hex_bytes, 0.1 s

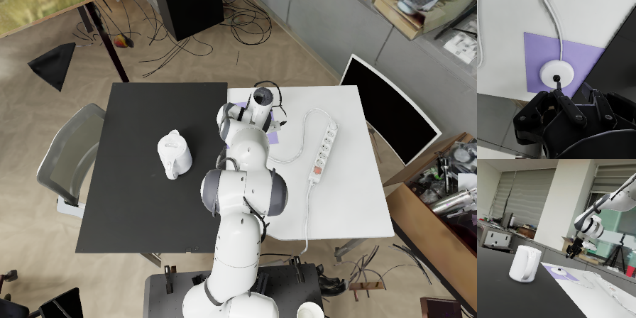R 50 1201 803, -9 93 34, -96 1 -28, 48. Camera 1359, 0 89 45, 100 0 0

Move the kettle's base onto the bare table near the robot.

7DD7CE8457E87D77D674B
